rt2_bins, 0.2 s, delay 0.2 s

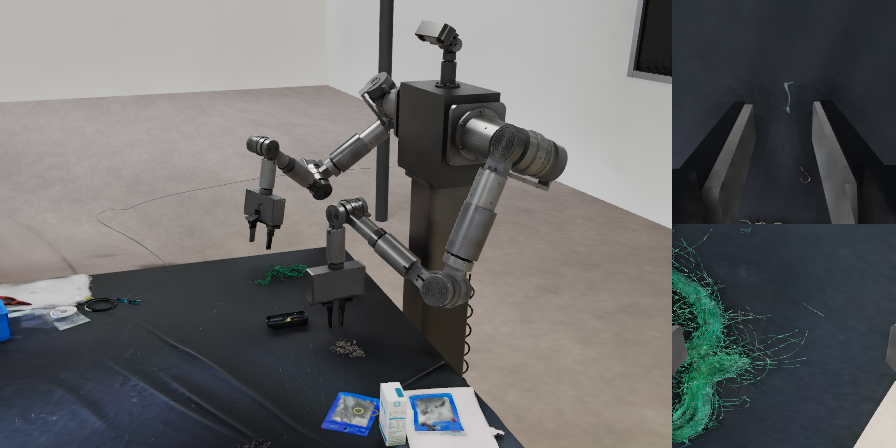R 496 -264 90, 17 7 -98, 38 -93 0, 80. L 408 197 21, 0 1 -100, -100 -7 -1, 21. Camera 946 1677 872, -32 -88 -34, -94 34 0

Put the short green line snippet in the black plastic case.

0 128 128 128 128 128 128 0 128 128 127 128 128 128 191
